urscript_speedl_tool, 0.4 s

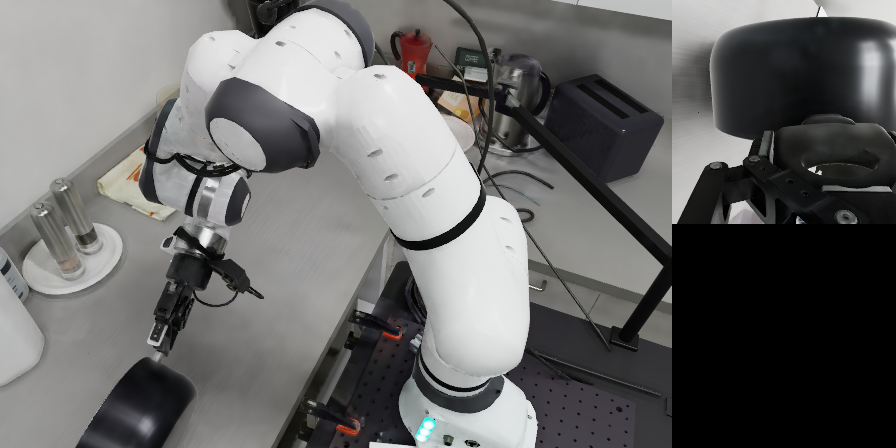R -303 793 492, -28 41 -87, 8 -89 -45, 83. Camera 984, 0 71 71, 100 0 0

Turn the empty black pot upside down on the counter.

speedl(in_tool([0.109, -0.055, -0.007, -0.42, 0.01, 0.29]), a=5)
rq_move(126)
